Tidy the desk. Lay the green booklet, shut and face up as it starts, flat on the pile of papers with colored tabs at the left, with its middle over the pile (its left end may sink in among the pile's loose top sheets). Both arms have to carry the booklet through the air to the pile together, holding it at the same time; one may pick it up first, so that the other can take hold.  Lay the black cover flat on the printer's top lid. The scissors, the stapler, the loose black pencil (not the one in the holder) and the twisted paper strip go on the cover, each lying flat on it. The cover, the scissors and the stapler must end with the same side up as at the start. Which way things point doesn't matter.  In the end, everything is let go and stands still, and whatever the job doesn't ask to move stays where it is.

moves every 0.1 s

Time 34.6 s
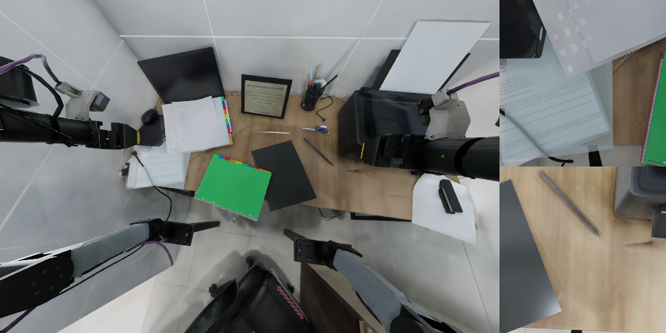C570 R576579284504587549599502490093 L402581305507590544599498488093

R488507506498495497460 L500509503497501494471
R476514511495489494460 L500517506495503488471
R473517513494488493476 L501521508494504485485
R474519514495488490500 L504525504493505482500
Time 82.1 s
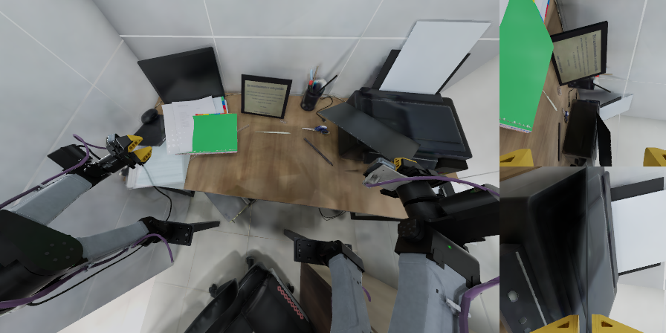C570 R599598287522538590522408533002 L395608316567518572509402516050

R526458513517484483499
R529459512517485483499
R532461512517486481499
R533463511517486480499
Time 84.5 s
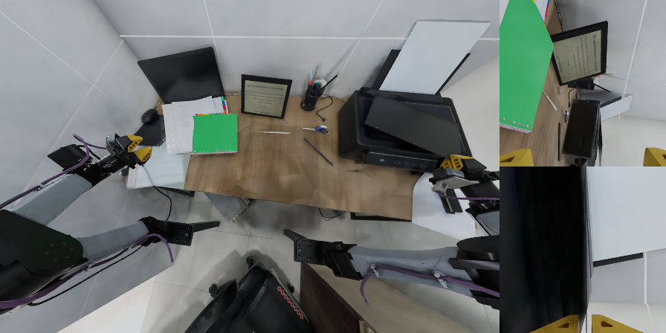C570 R656612295493513599509401514002 L395608316567518572509402516050

R496497507505494491499
R496498508505494492499
R496499509505494492500
R495500509504494493499
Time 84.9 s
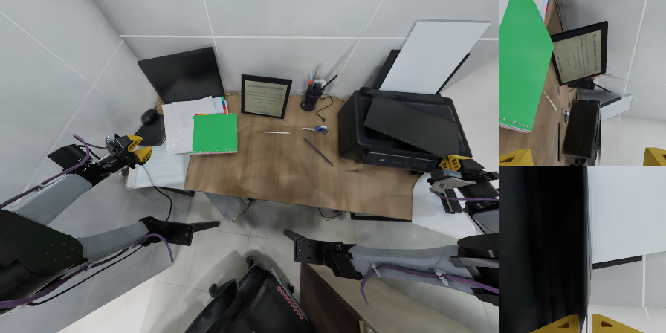C570 R656614295491512599507401513002 L395608316567518572509402516050

R495498508504495493499
R494497508503495494500
R494496508503495494499
R494496507503495494499
R494496507503496493500
R494496507503496493500
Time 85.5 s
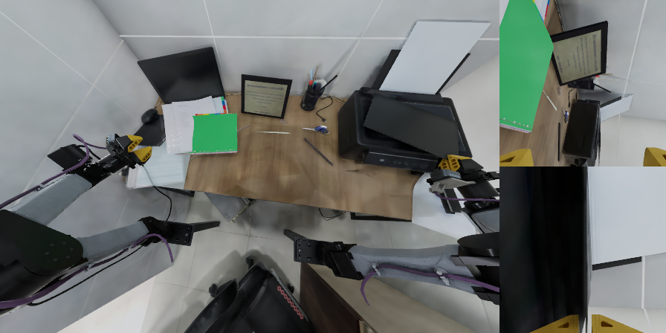C570 R657614295490511599506401512002 L395608316567518572509402516050

R494496507503496494500
R495496505503496494499
R497495502502498495499
R499495500502499496500
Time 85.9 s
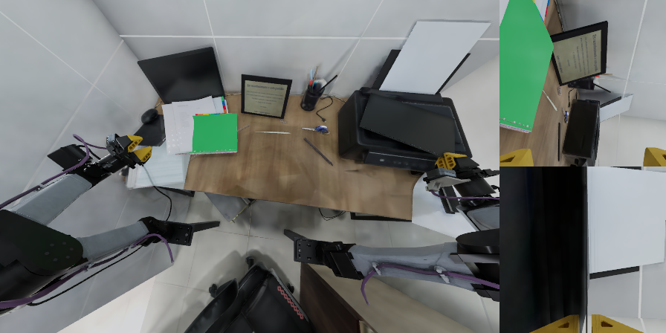C570 R655614297488510599503401511002 L395608316567518572509402516050

R500495499501499497500
R500495499
R500496499
R500497499
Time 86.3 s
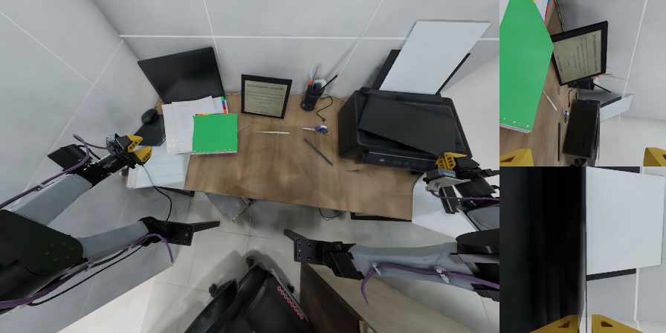C570 R655614297487510599501401510002 L395608316567518572509402516050

R501497499
R501497499
R501497499
R501497499
R501497499
R501498499
R501497499
R501497500
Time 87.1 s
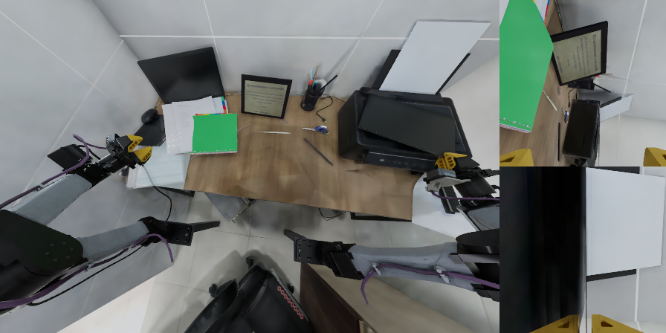C570 R655614297487510599501401510002 L395608316567518572509402516050

R500498500
R500498500
R500498500
R501506501498508499539
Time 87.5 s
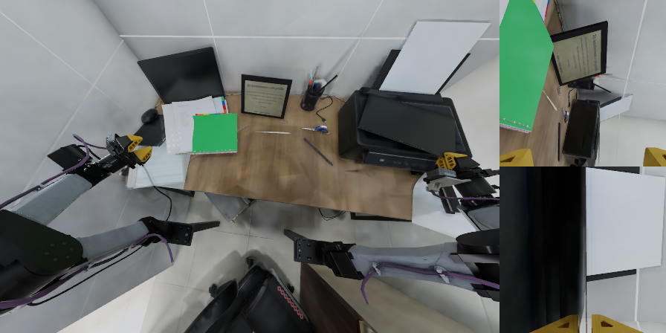C570 R655614297487510599501401510008 L395608316567518572509402516050

R501514502494515499539
R501518501493519499525
R502515502493519499500
R505505501495516497500
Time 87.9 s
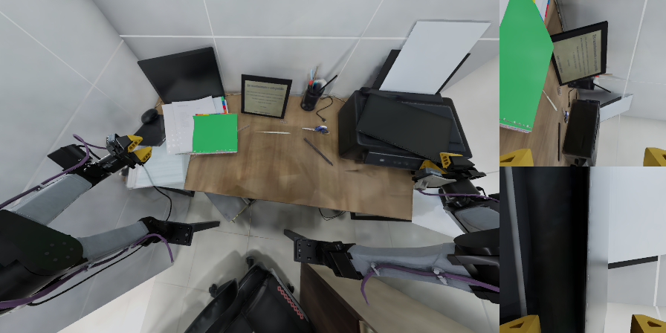C570 R653620297498517599504402517040 L395608316567518572509402516050

R507501498496514497500
R508498491497512498500
R506497485497512499500
R506497475496513499500
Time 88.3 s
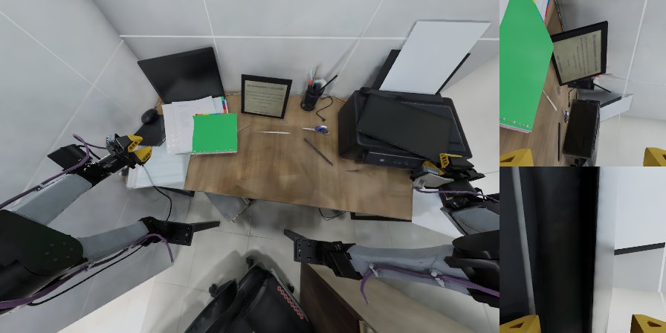C570 R654621296505520598504402519040 L395608316567518572509402516050

R506498468494515500500
R509498463492518502500
R508500463490519503500
R505501468487520506500
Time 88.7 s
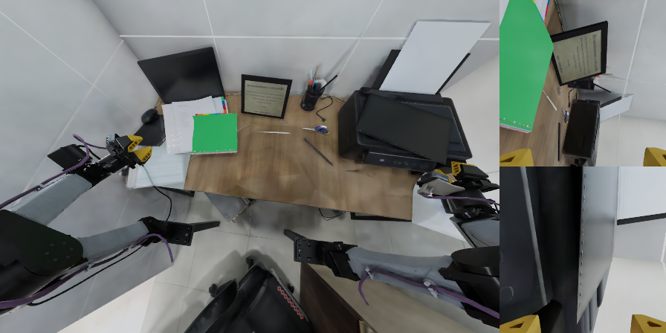C570 R655617287517524596507403523040 L395608316567518572509402516050

R503503470485521508500
R505506473485522512500
R507509473486522515500
R513515474490521520500
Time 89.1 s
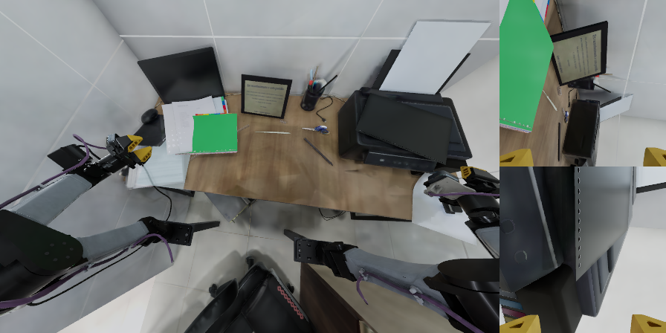C570 R655615280530538587521408533040 L395608316567518572509402516050

R519514476494520523500
R524508479498520524500
R526509481500519526500
R525516482502518528500
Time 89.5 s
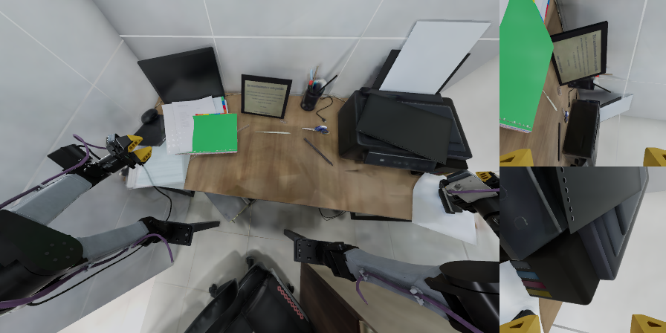C570 R661614276535545582541414530040 L395608316567518572509402516050

R523523482502518531500
R521525481503519531500
R520521482503519530500
R520519482503519529500
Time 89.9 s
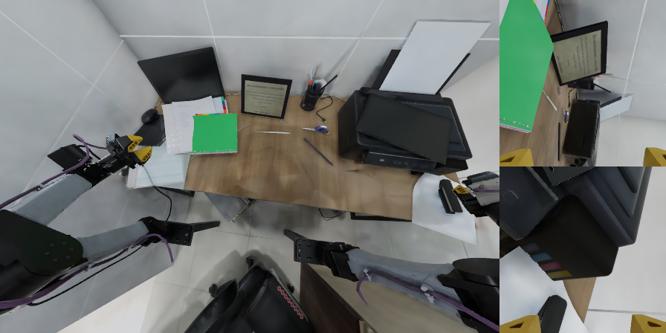C570 R667616272534550580563425521040 L395608316567518572509402516050

R520519481503519529500
R519520480504519530500
R517522480504519530500
R516522480504519530500
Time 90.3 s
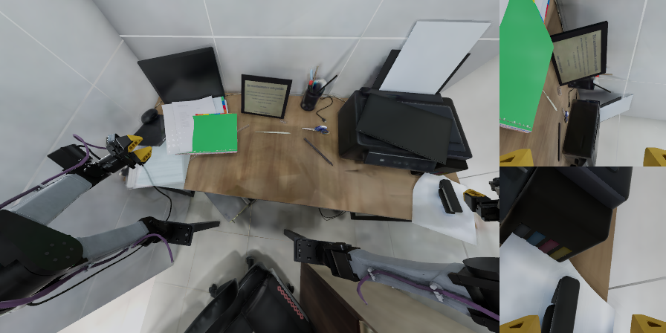C570 R673618268533554577580441507040 L395608316567518572509402516050

R515521481504519530500
R514520481504519529500
R512520481503518528500
R508520484502514523500
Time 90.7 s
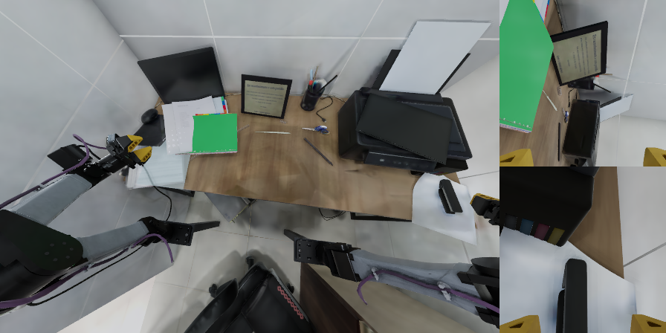C570 R677619263531559575592463490040 L395608316567518572509402516050

R506520486502513521500
R505520487502512519500
R506519488502512517500
R507518488501510515500
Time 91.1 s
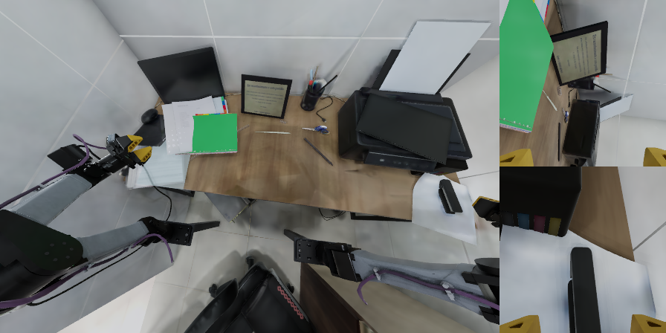C570 R678621260529561574595477481040 L395608316567518572509402516050

R506517488501510515500
R507517488501510515500
R505517489501510514500
R504517491500508511500
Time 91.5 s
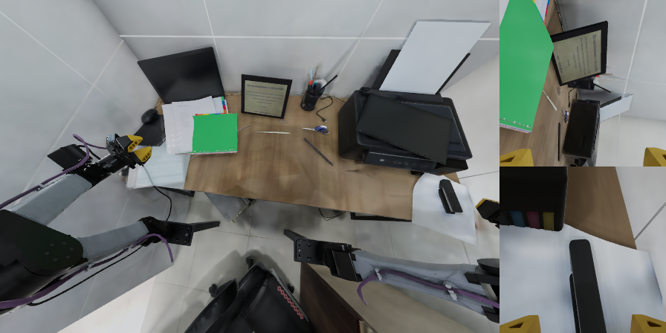C570 R679621258528562573596486475040 L395608316567518572509402516050

R503516493500506509500
R503515494499504506500
R504515495499504505500
R504515495499503505500
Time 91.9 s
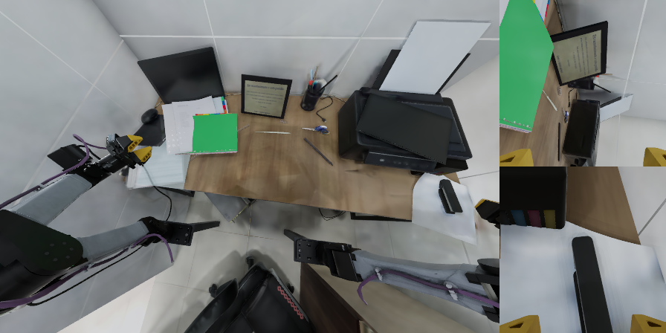C570 R679622258527563573596489473040 L395608316567518572509402516050

R504513495499503504500
R503509496499502502500
R501503497
hold
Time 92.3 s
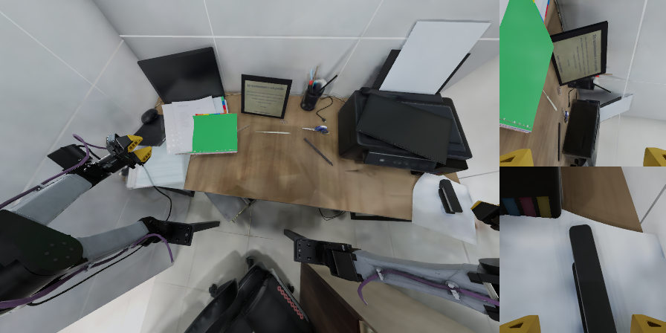C570 R680625257527564572595492471040 L395608316567518572509402516050

hold
hold
R506509510499503498525
R513519519498505496525
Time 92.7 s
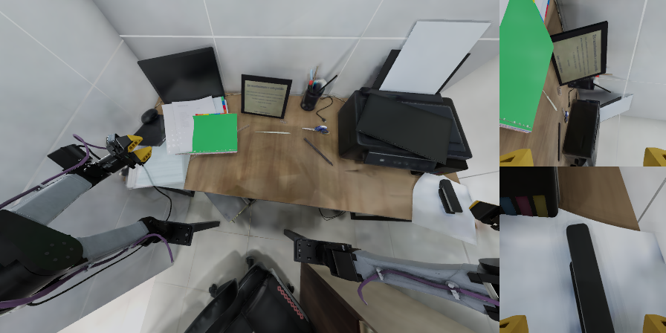C570 R681626256529564571595491469058 L395608316567518572509402516050

R513520519498505495513
R515527526498506494500
R518531529498507493500
R518527525498507493500
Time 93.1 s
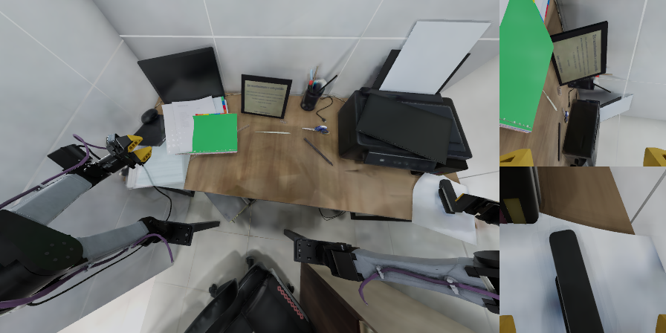C570 R685633263535565567592487464065 L395608316567518572509402516050

R517529521499506494500
R515527516499505494500
R512522511500504494500
R507523509500503495500
